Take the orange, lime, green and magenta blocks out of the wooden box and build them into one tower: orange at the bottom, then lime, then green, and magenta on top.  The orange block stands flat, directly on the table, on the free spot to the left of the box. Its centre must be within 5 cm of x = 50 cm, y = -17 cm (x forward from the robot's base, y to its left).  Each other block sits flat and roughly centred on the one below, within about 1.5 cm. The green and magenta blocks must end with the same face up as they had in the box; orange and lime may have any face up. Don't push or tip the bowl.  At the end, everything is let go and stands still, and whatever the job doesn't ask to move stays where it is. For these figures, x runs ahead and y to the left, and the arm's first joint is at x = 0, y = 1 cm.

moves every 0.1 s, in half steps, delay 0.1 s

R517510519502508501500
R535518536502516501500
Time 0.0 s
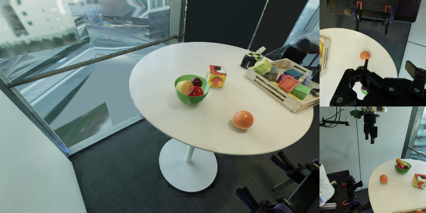C546 R579544317499600497422497438088e652463223

R553528556503526502500
R566534570504534500500
R569534574505536499500
R569534574505538499500
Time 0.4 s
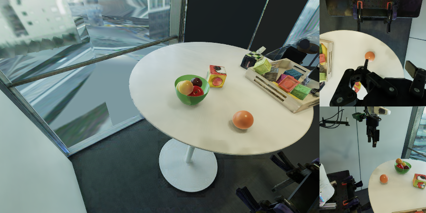C546 R585548323497600498416496446088e651463224

R567534573505540499500
R564532569504540498500
R566534570504542498500
R567534573504544498500
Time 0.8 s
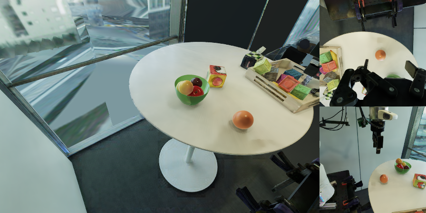C546 R595553334496600500406496465088e648461227

R562530565504540498500
R564532566503540499500
R564532569503542499500
R557526562501538498500
